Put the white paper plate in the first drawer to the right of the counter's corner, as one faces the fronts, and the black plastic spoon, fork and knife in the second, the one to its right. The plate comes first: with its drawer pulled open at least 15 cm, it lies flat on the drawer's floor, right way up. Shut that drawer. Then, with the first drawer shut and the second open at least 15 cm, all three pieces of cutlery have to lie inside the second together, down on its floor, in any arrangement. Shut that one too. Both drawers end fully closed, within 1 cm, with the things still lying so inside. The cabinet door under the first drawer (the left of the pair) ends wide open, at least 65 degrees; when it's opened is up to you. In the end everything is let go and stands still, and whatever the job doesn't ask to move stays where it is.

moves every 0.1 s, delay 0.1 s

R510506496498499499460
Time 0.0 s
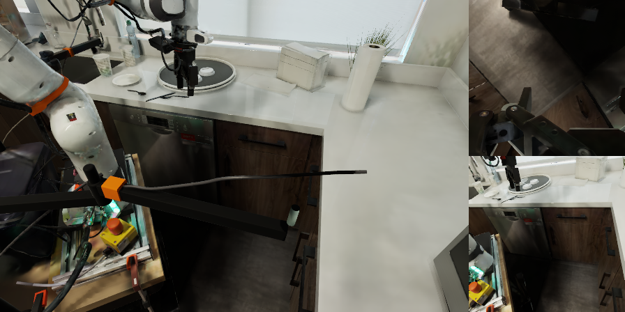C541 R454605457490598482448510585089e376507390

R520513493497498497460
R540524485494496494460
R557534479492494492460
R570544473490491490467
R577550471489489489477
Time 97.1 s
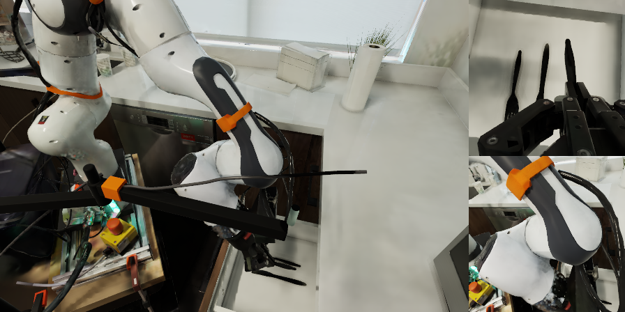C541 R520657323555582487479499402008e438521382

R522562487
R529564489
R534563487
R534552486
R532542486
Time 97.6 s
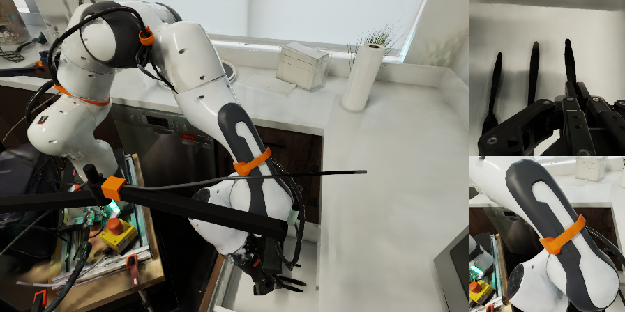C541 R528678319555582487477500403008e453535379

R525528489
R519518493
R513509496501501497493
R508504499501501497493
R504502500502501497493
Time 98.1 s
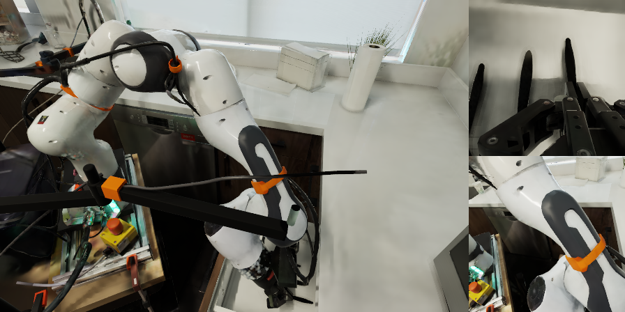C541 R535685316555582486479498402008e460544378

R501502501502501498493
R501502501502501498493
R501502501502501498493
R501502501502501498493
hold
hold
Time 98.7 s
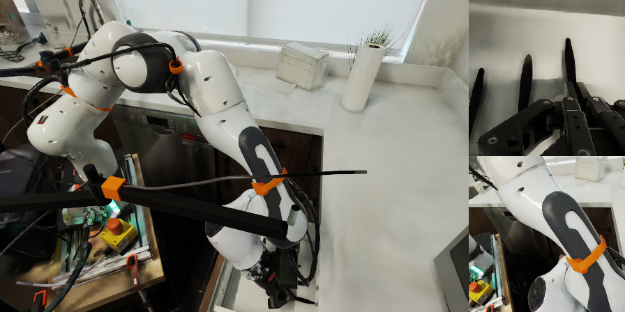C541 R535685316556581487477500403008e460545378

hold
hold
hold
R499500502
R499500502
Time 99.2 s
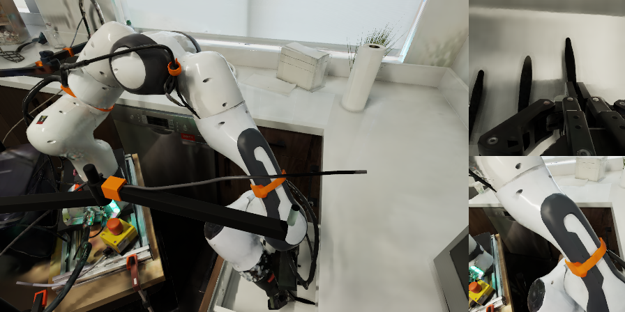C541 R535685316557581487477501403008e460545377

R499500502
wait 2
R498500500
R498500500
R498500500
R498500499
R498500499
R498500499
R498500499
R498500499
R498500499500501500528
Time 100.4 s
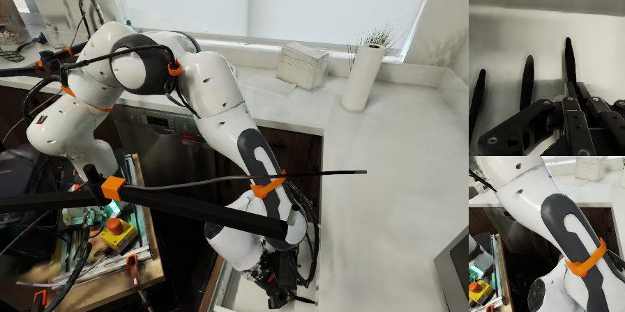C541 R535686317557581487478500402007e460545377

R498500500500501500528
R498500500500500500527
R501498499499500500517
R503497498499500499508
R503496498
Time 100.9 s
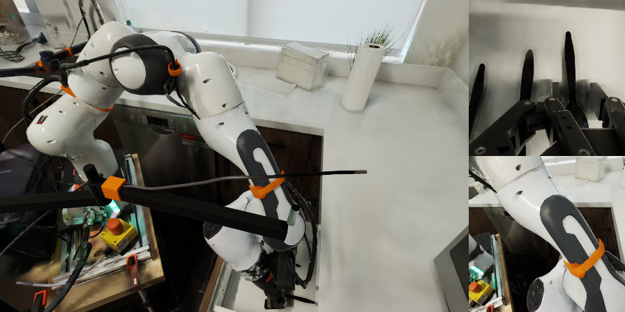C541 R534686317556582487477500403035e460545377

R503496498
R503497499
R504497499
R503498500
R502498501
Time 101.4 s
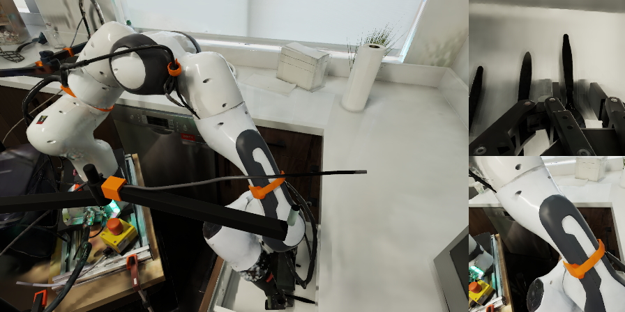C541 R535686316557581486477500403035e460545377

hold
hold
hold
R494489503
R488479504500499501500
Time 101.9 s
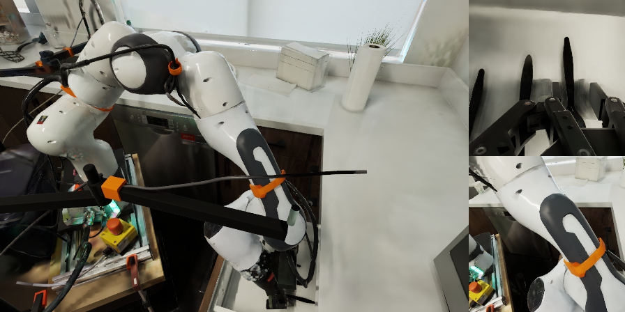C541 R535685316557581486477500403035e459543378

R475458509498497502500
R464440514495494503500
R452426523490487506500
R444417531485481508500
R438419540479473512500
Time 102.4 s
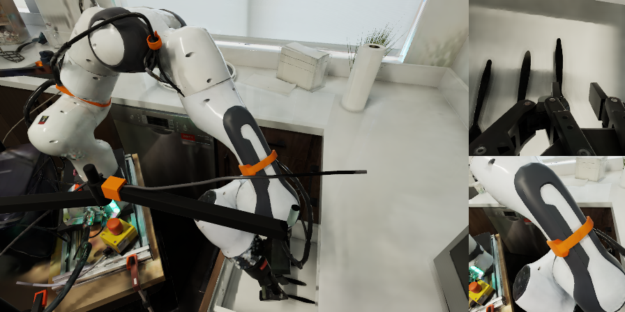C541 R526668318555582483485489402035e449531382

R435424546475467514500
R438440548473460517500
R442454546473457519500
R448471542474454520500
R453483536476453521500
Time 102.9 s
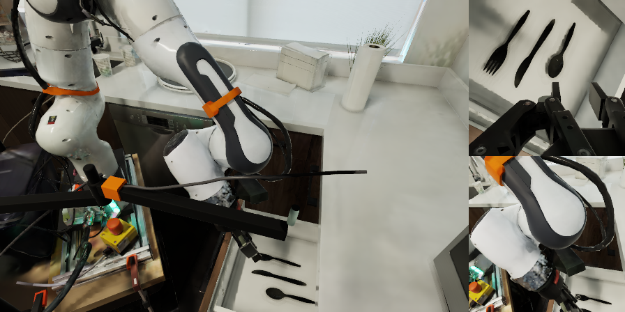C541 R506648332547585477534459416035e427513389

R458494531478452521500
R462500528479452521500
R467504526482455519500
R471506525484457517500
R474507523486458516500
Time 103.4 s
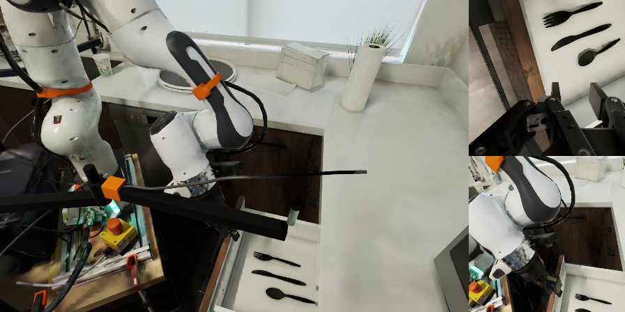C541 R492650343538591481582458461035e417509390

R475508521487458516500
R476511521488456516500
R476514522488454514500
R484508516492467510500
R491501509495481507500
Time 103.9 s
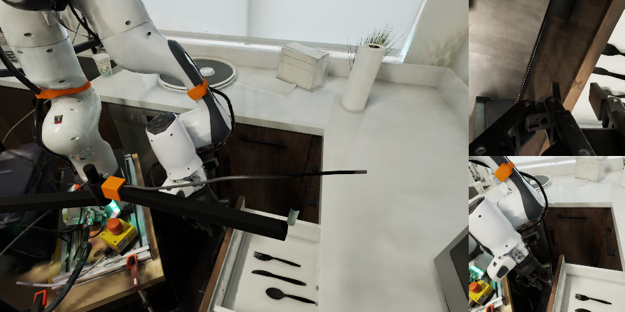C541 R482657351529595485595473514035e414508390

R492504509495475508500
R488511513494465511500
R483520518494455514500
R480527523495450516500
R483534522496448515500
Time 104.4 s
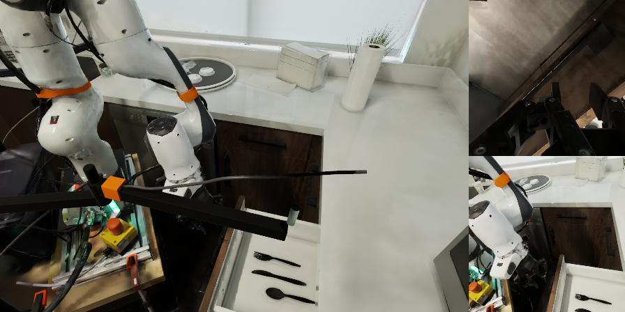C541 R477662357522597490582487555035e415509390

R486540520497448515500
R495548514498452512500e551522468
R503555510500457511500e560531456
R515555504501467507500e561536449
R523554500501477504500
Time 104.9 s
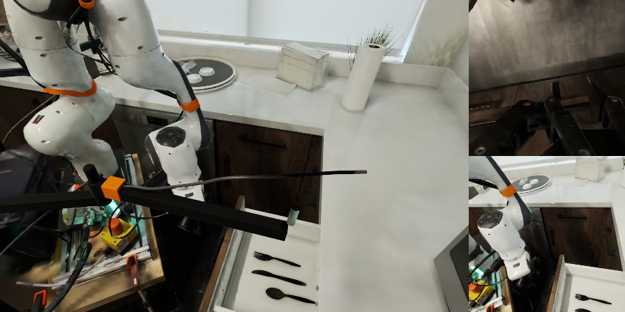C541 R471675363509599496540500592035e425513386

R528540497501487501500
R532527496501493500500
R532515495500496499500
R531507492499497498500
R529503493
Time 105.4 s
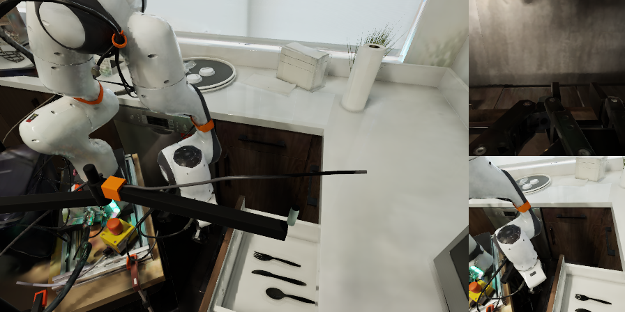C541 R478685362508600497532500595035e437521379

R527503495
R531503493500498498500
R535504492500498497500
R552504485499499495500
R569503479498499492500
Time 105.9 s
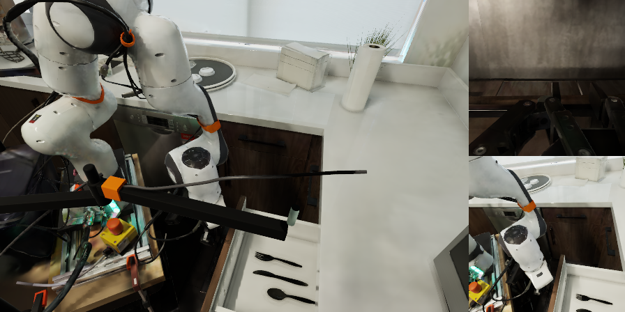C541 R484685360509600497531501595035e440523380

R587503473497499489500
R599503469496499487500
R605503467496499487500
R607503466495499486500
R605503467495499486500
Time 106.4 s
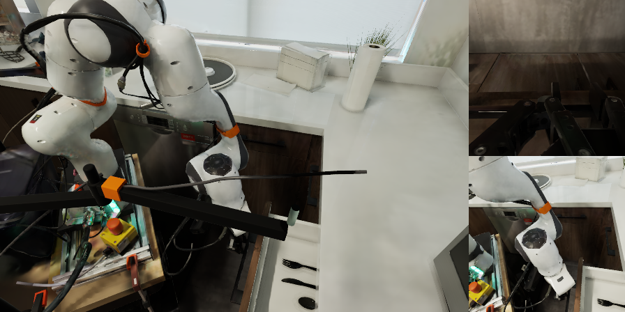C541 R509685352520598494531500595035e447529378

R602504468495499487500
R590504471495499488500
R580504475496499489500
R564504480497499492500
R551504484497500495500
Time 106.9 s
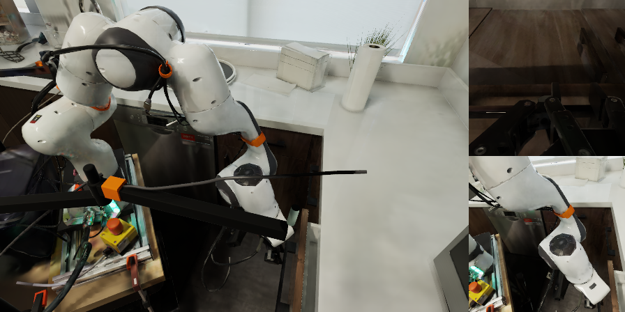C541 R535685344532594491530499595035e455538375

R540504488498500497500
R532503491
R527502494
R524502494
R520502495
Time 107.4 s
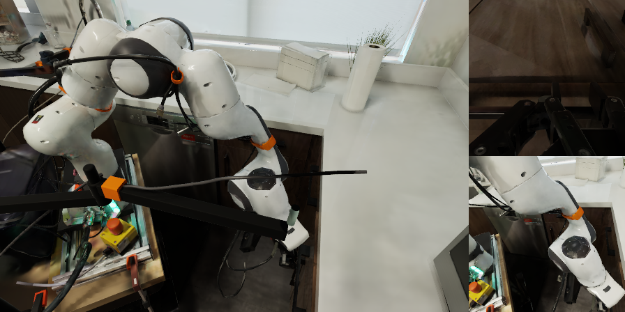C541 R543686341533594489530500595035e458542376

R518501496
R516501497
R514501497
R514501498
R514501498
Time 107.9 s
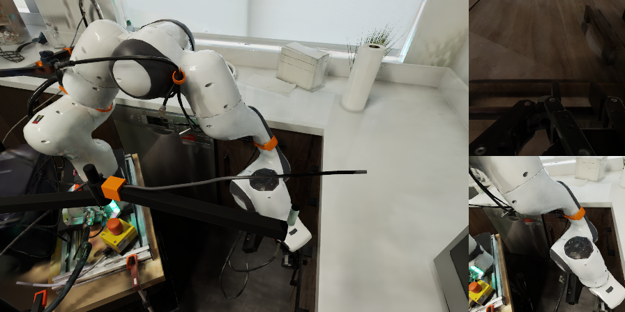C541 R544686341533594489530500595035e459543377

R513501498
R511501498
R509501499
R506500500
R504499500
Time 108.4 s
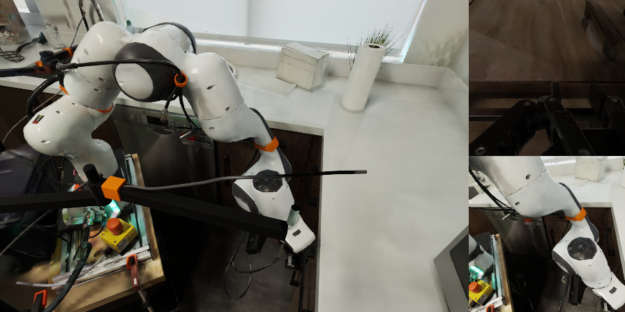C541 R546687341534594489530500595035e459544377

R504498499
R503497499
R503497499
R498499510500500501500
R492502521501500503500
R486508541502500504500
R480514557502499506500
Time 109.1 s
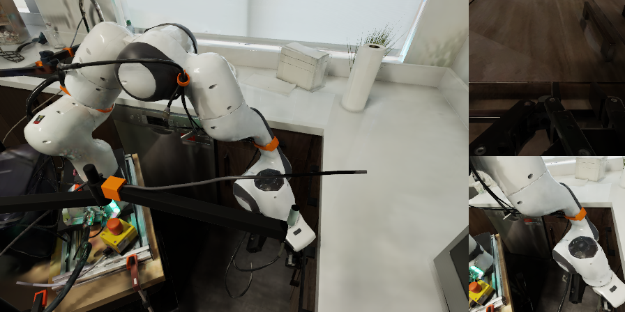C541 R547687345533594490530500595035e460544380

R478521566502500507500
R478526567501500506500
R485530563501501504500
R492532557500501502500
R500534545498502499500
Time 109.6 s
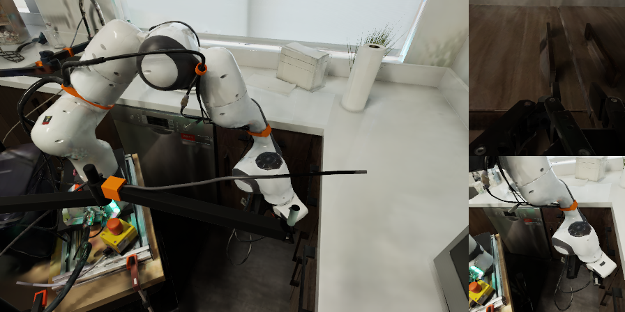C541 R546695371529596493528498596035e464548393

R509536537497502496500
R516539527496502495500
R520542521496502494500
R523544512496502493500
R524544506496503492500
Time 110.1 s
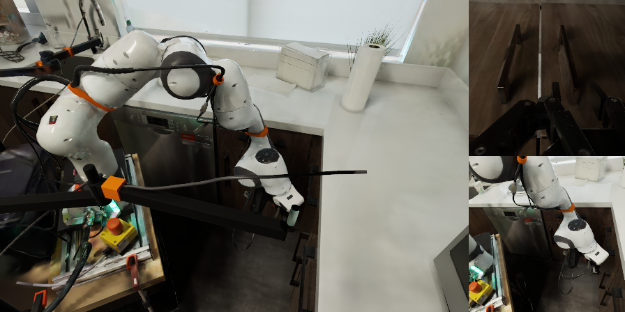C541 R553706385534593491528499596035e468560402

R524543499497503492500
R524542495497503492500
R522537492497502493500
R519533491498502493500
R511524492498502495500
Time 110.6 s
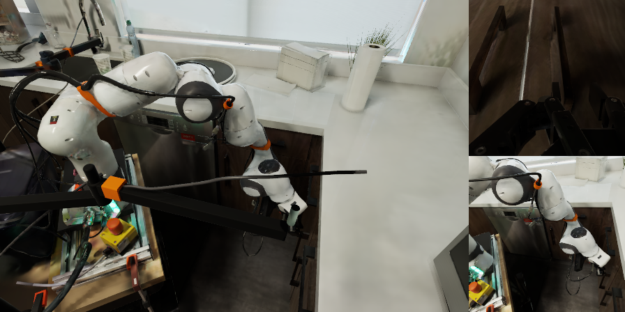C541 R564718386542590488528500596035e472576404

R504516492499502497500
R498509493
R494505493
R492503493
R490504492
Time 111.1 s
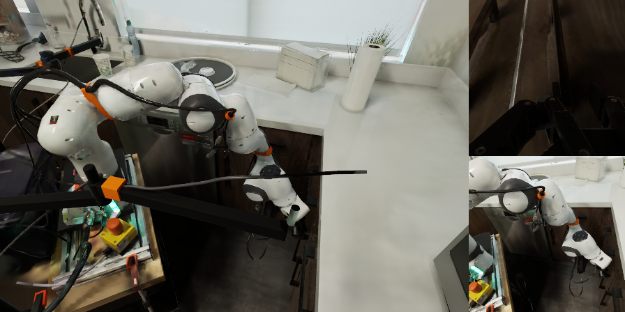C541 R567721386545588487529500596035e473583404

R490504494
R490504497
R492502500
R495500502
R497498502
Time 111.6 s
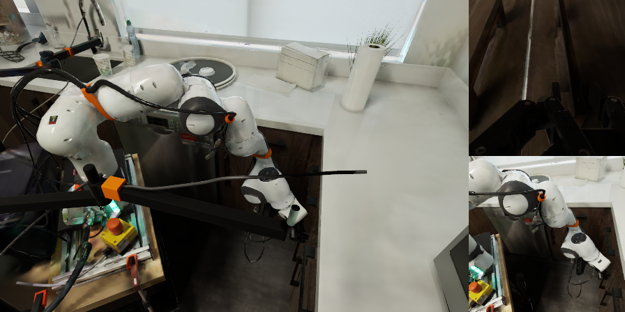C541 R565723384545588486531500595035e473583403

R499497501
R500497500
R500497499
R500497499
R500497500
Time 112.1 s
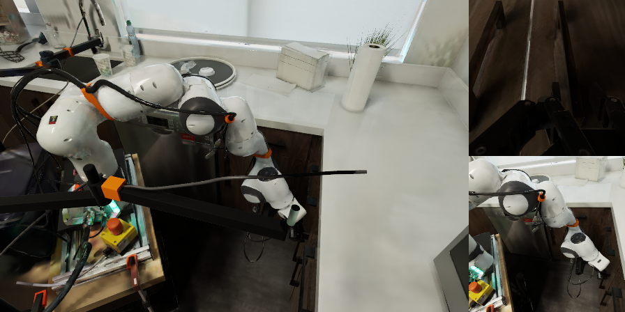C541 R565723384545588486530500595035e473583403

R499498500
hold
hold
hold
hold
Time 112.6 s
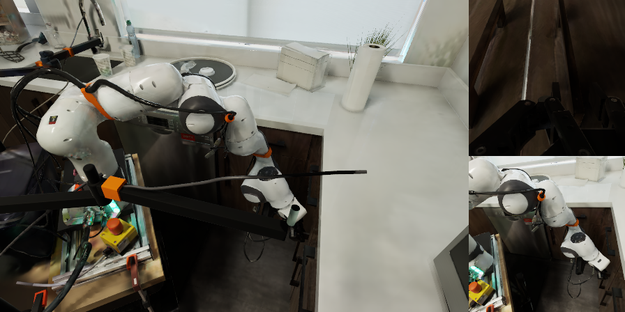C541 R565722384545588486530500595035e473582403

hold
hold
R501500501500500500465
R501501501500500500465
R501501501500500500468
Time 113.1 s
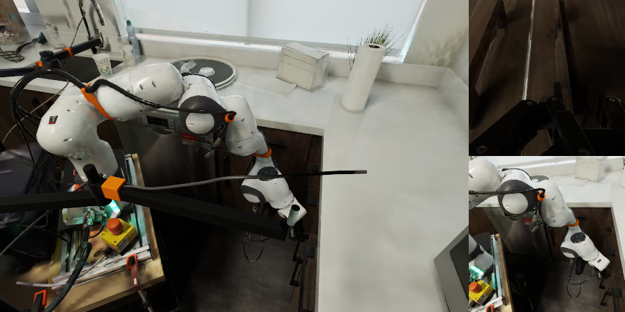C541 R565722384545588486530500595022e473582403

R501501501500500500478
R491501506501503501488
R482501510501507502489
R466501520502512504489
R453501528502516505489
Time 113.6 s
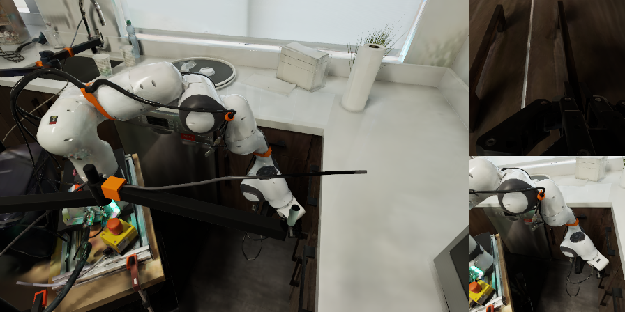C541 R562722386543589485534499594011e472581407

R445500536502519506490
R442500542502520506490
R444500547503520506490
R447500550503520506490
R451500552504520506490
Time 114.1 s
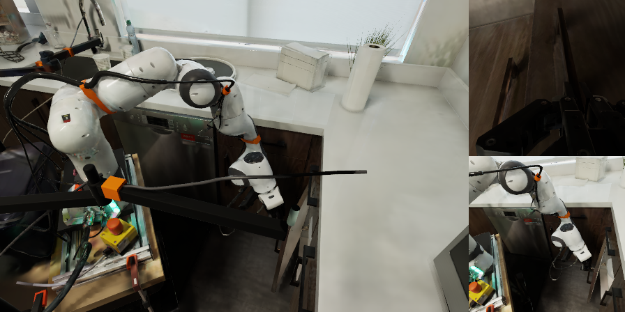C541 R542722399532592478557500582011e464577429

R455499554504521505490
R462499553503520504490
R468499550502519503490
R478499539501515502490
R485499529500512502490
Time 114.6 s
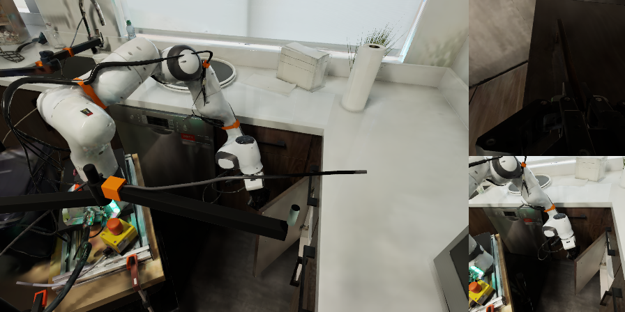C541 R526723419521595477576499565012e448576452

R493499515499507501490
R499499504498503501490
R501499498
R502499496
R502499496
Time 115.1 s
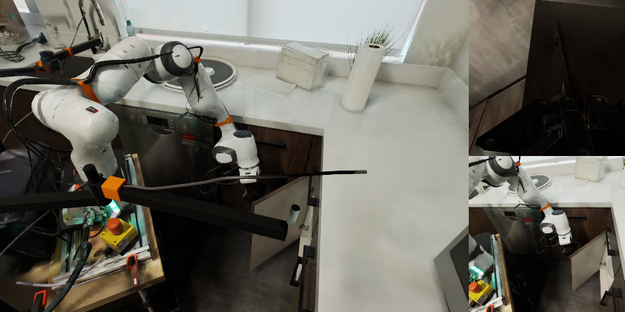C541 R523723424519596477580499560012e442576458

R502499496
R502499496
R502499496
R502499496498500501522
R502499496498500501522
R502499496498499501522
R505498498498499500513
R506498500
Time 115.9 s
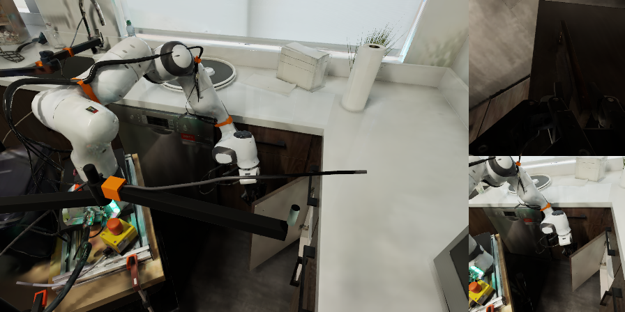C541 R523723422518596476580500561034e442576458

R505498502
R504500503
R502501503
R502501502
R502502500
